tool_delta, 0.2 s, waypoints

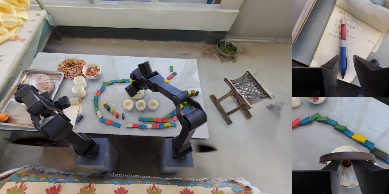R -46 743 516, -47 75 46, 72 2 70, 14. L -463 773 340, 5 99 13, 88 -10 46, 24. Camera 845, 2 87 50, 100 -2 0

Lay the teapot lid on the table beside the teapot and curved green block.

R491500492500500500486 L500500500500500500501
